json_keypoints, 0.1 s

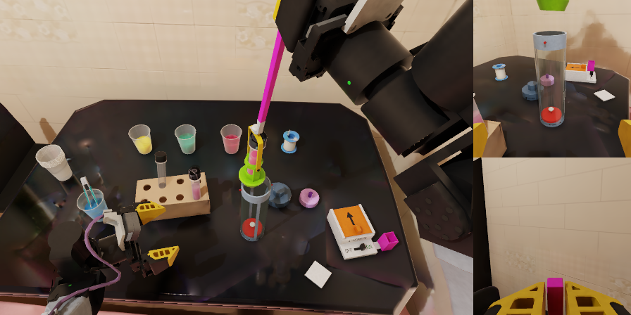R 262 -69 669, 78 56 28, 58 -82 1, 10. L 224 139 192, 47 -88 -2, -88 -47 0, 93. Camera -61 -31 788, 64 4 -77, 7 -100 0
{"right": {"points": [167.6, -135.2, 636.0, 253.2, -56.5, 668.9, 270.3, -80.7, 669.2]}, "left": {"points": [167.4, 244.8, 194.3, 174.0, 112.4, 191.7, 273.6, 165.4, 192.0]}}

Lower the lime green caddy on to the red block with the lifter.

{"right": {"points": [190.7, -129.2, 624.9, 282.9, -57.3, 653.4, 293.8, -74.0, 653.4]}, "left": {"points": [167.4, 244.8, 194.4, 174.0, 112.4, 191.8, 273.6, 165.5, 192.2]}}
